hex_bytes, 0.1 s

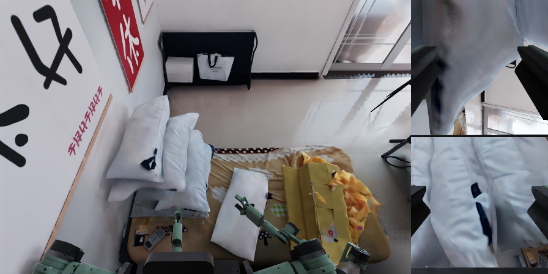R 187 1272 584, -65 20 74, 7 98 -20, 74. L -147 1200 478, -5 31 95, 1 -95 31, 60. Camera 1609, 0 76 65, 100 0 0

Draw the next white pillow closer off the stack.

7746E98C38157DD7EE0018B195F81E7B686C7D439E
